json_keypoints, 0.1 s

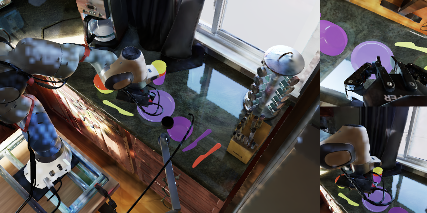R 404 -182 111, 8 -4 -100, -36 93 -7, 32. Camera -148 -750 1292, 42 35 -84, 65 -76 0
{"arm": {"points": [395.0, -176.9, 230.5, 413.7, -206.6, 112.8, 394.6, -158.0, 109.1]}}

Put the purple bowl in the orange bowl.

{"arm": {"points": [385.2, -246.9, 225.5, 413.3, -290.3, 114.1, 386.6, -246.8, 102.7]}}
